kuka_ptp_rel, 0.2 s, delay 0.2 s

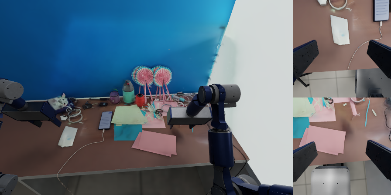R joints -62 110 80 -108 -21 115 3, 543 -166 214, 39 0 -92, 1 -100 0, 86. L joints -121 -73 99 -107 -21 116 -16, 564 470 204, 30 0 -95, 1 -100 1, 86. Torso joints 554. Base. Camera 115 -2 735, 78 0 -63, 0 -100 0

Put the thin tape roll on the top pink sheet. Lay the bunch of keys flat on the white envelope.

SET_base({forward 9.4, left -1.7, turn_left -0.06})
